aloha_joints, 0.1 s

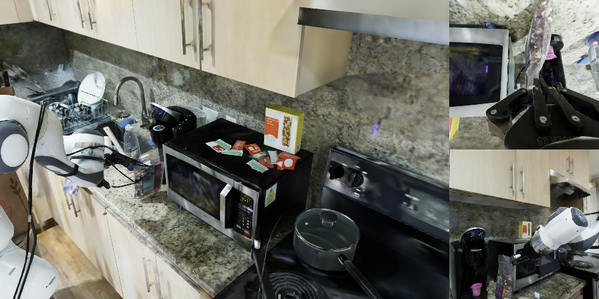R joints -1 -8 11 -137 -99 158 118, 600 88 222, 80 -24 -55, 29 96 0, 6. Camera -332 -715 925, 80 35 -48, 40 -92 0
[-0.021, -0.141, 0.198, -2.393, -1.729, 2.765, 2.055, 0.07]

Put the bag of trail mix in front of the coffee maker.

[0.021, -0.126, 0.247, -2.376, -1.707, 2.706, 2.070, 0.00]
